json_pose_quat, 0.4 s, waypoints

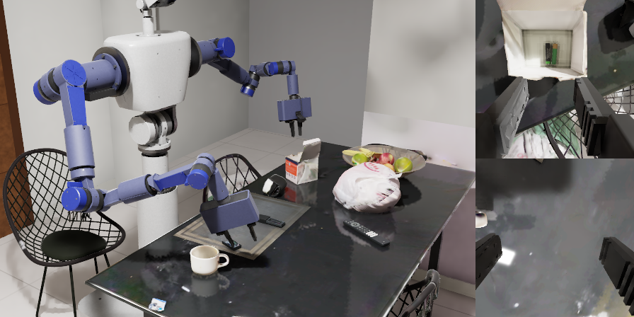R 569 -242 124, 21 33 -92, 83 43 35, 63. L 316 547 204, 18 -9 -98, -43 -90 1, 29. Camera 1347 -1410 891, -53 78 -34, 83 56 0
{"right": {"position": [0.569, -0.242, 0.124], "rotation": [0.008, 0.494, 0.845, 0.203], "gripper": 0.063}, "left": {"position": [0.316, 0.547, 0.204], "rotation": [0.026, 0.970, -0.220, 0.098], "gripper": 0.029}}

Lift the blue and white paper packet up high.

{"right": {"position": [0.520, -0.422, 0.054], "rotation": [0.016, 0.493, 0.867, 0.071], "gripper": 0.064}, "left": {"position": [0.317, 0.547, 0.204], "rotation": [0.025, 0.971, -0.218, 0.097], "gripper": 0.030}}
